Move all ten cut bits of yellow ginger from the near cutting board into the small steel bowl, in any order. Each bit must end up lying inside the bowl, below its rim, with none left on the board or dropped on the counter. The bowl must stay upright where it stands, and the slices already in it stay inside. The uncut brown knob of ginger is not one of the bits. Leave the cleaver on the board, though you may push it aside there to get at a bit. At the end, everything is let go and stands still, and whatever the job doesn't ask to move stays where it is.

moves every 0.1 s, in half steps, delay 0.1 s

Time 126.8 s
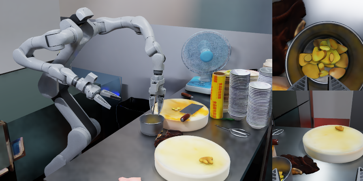C519 R471655634587538467464501407119e328602708 L531687667496599486406500533030e500553738

L559492540514544488506
L554494536514544488506
L554494538514544488506
L555494540514544488500
L561496547513544490500
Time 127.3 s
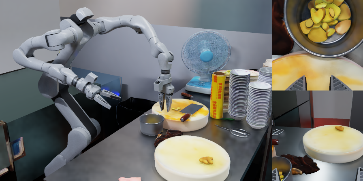C519 R471655634587538467464501407119e328602708 L546687680503600500426502568037e499553736

L567498552513546490500
L572498556510534491500
L569500559508520497500
L552502546503508499500
L533504529
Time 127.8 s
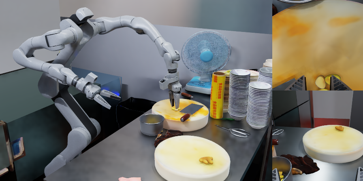C519 R471655634587538467464501407119e328602708 L563688694511599507450499587037e500556737

L516500513
L507500505
hold
hold
L504498502
L504498502
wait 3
L500506500
L500514500
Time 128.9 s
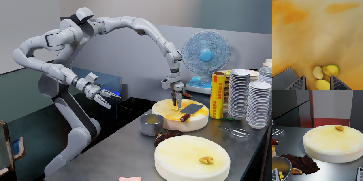C519 R471655634587538467464501407119e328602708 L566688697511599507450499587037e501558739

L498518499
L496518498
L498514499
L498512499
L499512497
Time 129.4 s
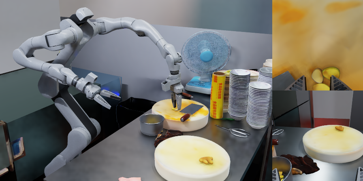C519 R471655634587538467464501407119e328602708 L566691697511599507450499586037e501560738

L499514497
L499512497
L498510499502500501462
L497510501502500501461
L500500500
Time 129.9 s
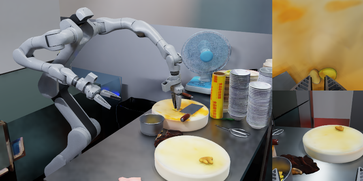C519 R471655634587538467464501407119e328602708 L566692698511599508450499586010e501562738

L500500500500500500519
L500498500500500500519
L500500500500500500515
L502498496498500499505
L499496497
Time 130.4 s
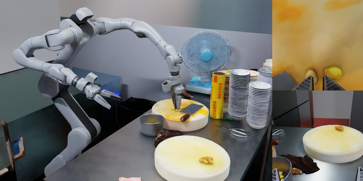C519 R471655634587538467464501407119e328602708 L566692698511599508450498586015e501562738

hold
hold
hold
hold
hold
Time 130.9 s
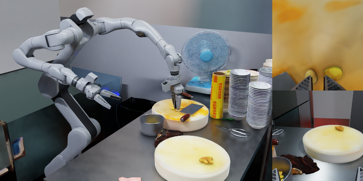C519 R471655634587538467464501407119e328602708 L566692698511599508450499587017e501561738

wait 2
L495488502500498500505
L491476505500494500505
L493478506497480501509
L494488504495466502507
L493494506497462503508
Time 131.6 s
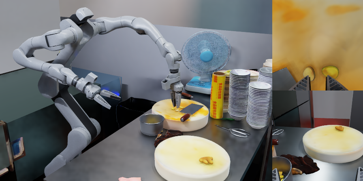C519 R471655634587538467464501407119e328602708 L565689699510599507441500581025e502557740

L495496507497462503506
L496498505495462502507
L493502506497460503505
L491504505496460505506
L492502503496462505500
